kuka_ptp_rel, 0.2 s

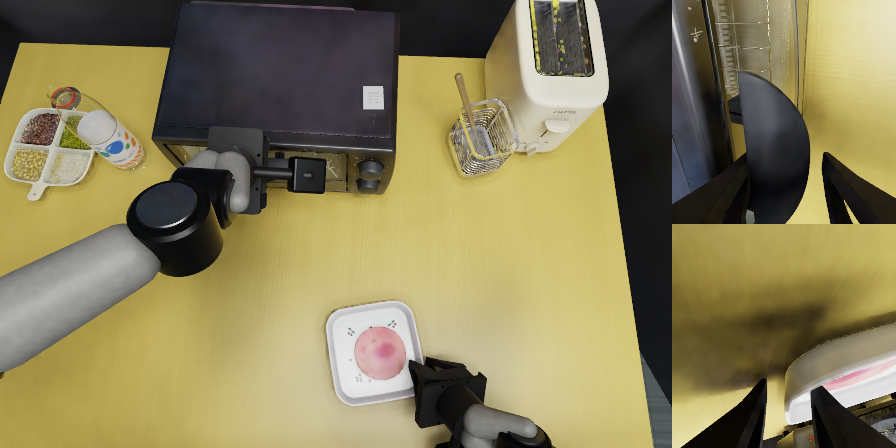R joints -12 70 -76 -124 -115 4 -30, 246 -99 18, 48 33 -81, -14 95 29, 28. L joints -48 48 -63 -109 -17 46 -46, 506 158 173, 38 -2 -93, -92 5 -38, 44. Camera 278 27 703, 28 2 -96, 2 -100 -1

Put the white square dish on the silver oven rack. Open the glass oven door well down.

R: PTP_REL {A1 -0.16, A2 0.02, A3 -0.03, A4 0.08, A5 -0.10, A6 -0.27, A7 0.38}
R: GRIP(0.0)
L: PTP_REL {A1 2.20, A2 2.95, A3 -1.59, A4 -5.51, A5 -0.14, A6 3.49, A7 6.48}
L: GRIP(44.7)
